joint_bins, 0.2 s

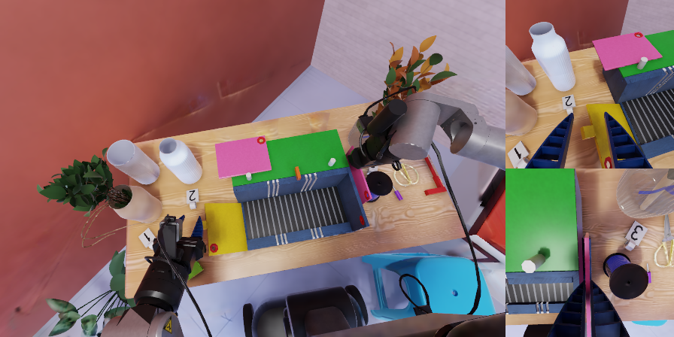R joints -70 -59 61 -98 -76 82 -35, 419 -200 191, 13 0 -99, -3 -100 0, 5. L joints 22 23 30 -141 -124 -67 -70, 341 316 247, 79 -22 -58, -26 -96 0, 40. Camera 199 138 895, 37 -2 -93, -19 -98 -5

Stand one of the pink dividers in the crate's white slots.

125 125 126 126 124 132 128 0 128 128 128 128 128 128 128 100
